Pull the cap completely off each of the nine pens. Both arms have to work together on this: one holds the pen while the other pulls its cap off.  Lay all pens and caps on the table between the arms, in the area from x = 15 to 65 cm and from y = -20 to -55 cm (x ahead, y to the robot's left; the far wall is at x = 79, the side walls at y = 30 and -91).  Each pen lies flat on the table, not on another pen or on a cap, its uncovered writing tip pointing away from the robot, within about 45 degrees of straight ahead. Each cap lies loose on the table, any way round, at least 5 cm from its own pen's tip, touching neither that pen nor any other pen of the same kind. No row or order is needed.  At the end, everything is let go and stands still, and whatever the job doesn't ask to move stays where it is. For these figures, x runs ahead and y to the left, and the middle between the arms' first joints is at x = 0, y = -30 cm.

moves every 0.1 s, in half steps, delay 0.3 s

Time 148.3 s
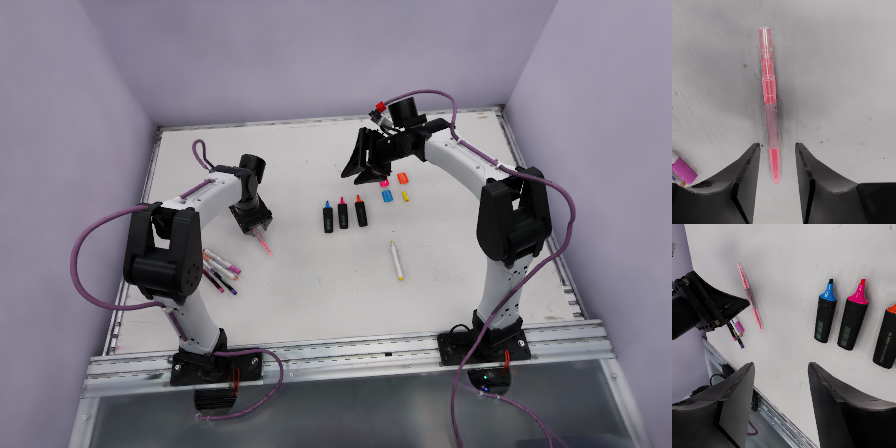C560 R510682381424563520565575511045 L449712362484597519581501559029

R495496504 L479474512510498507500
R495496504 L479476512508498508500
R495496504 L480478512508498508500
R495496504 L480478512508498508500
R495496504 L480478512508498506500
R497496503 L480478512508498506500
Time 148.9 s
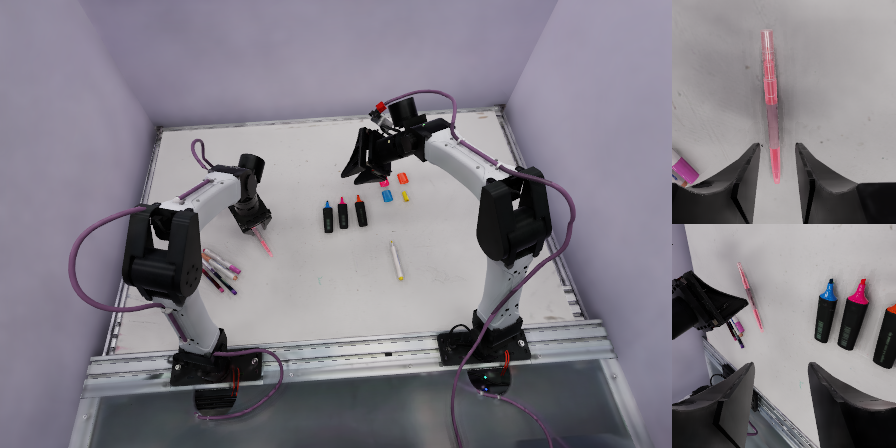C560 R510682381424563519565575511045 L449712362484597520581501559029

L482478511508498506500
L482478511508498506500
L482478511508498506500
L482478511508498506500
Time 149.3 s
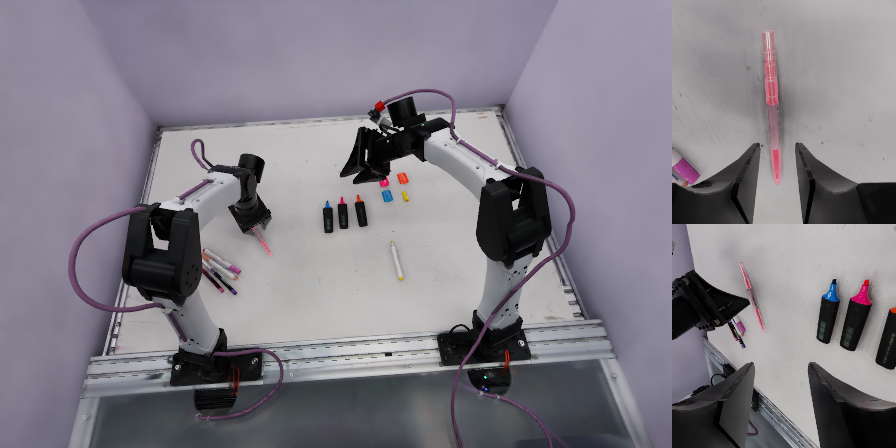C560 R510681381424562519565575512045 L449712362484597520580501559029

L482478511508498506500
L484480511508498506500
L488486510505498505500
L493492506
L497498505
L497498505
L499498504
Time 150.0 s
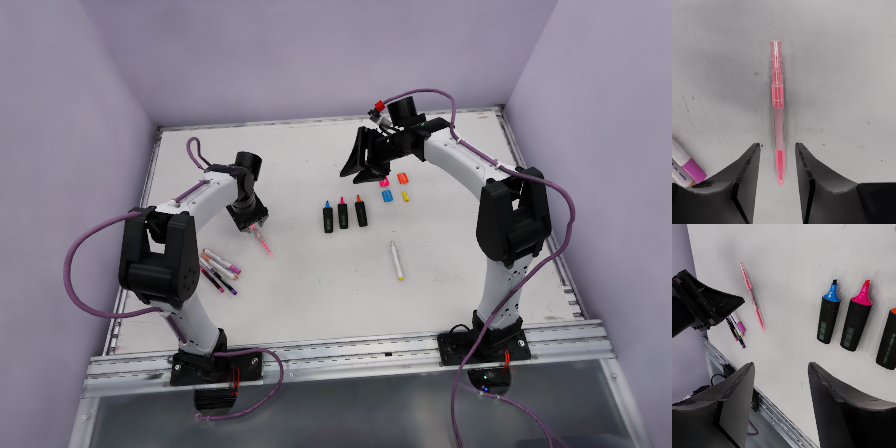C560 R510681381424562520565575512045 L447709363481596523580501560029

L495518505
L493534504500498500500
L493536504
L494544502
L499546502
L501550502
